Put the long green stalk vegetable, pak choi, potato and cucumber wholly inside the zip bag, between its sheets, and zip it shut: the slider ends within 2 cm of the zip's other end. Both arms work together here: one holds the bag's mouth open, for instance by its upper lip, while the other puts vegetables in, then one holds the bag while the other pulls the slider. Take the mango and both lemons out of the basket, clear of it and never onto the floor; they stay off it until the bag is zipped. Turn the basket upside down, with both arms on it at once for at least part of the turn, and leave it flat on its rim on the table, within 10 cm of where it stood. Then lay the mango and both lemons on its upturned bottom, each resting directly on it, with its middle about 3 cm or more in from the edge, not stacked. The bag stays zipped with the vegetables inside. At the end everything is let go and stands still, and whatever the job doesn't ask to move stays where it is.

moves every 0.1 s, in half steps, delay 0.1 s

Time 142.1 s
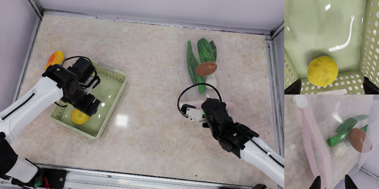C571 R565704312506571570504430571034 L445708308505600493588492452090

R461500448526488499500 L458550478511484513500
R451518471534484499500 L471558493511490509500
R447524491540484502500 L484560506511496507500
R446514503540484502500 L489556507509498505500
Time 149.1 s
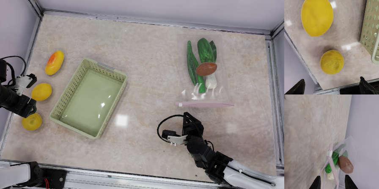C571 R544710301482541589490409540034 L394698306502600501592498460078

L552486501494484480500
L545482506498484482495
L541482508500486484495
L541480510501488486500
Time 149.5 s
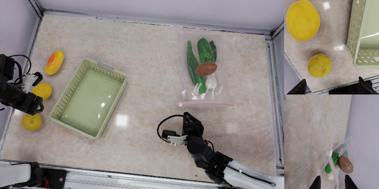C571 R544710301482541589490409540034 L401698307510600499593491465073

L539480512501490486500
L537482510501492488500
L533482509499492488500
L533482509499492488500
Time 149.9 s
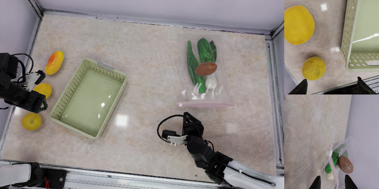C571 R544710301482541589490409540034 L405697308513599499594487468071

L533482511501492488500
L527482507501492490500
L522484504501494490500
L517484504501496492500
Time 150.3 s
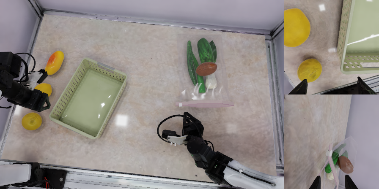C571 R544710301482541589490409540034 L407697309515599499594485470071

L515484505501496492500
L515484505501496494500
L515484505501496494500
L512486503501498494500
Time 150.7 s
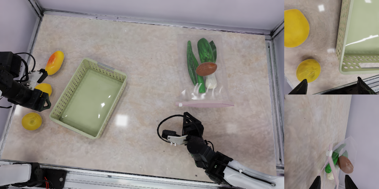C571 R544710301482541589490409540034 L408697309517599499594484471071

L508490501
L504496498
hold
hold
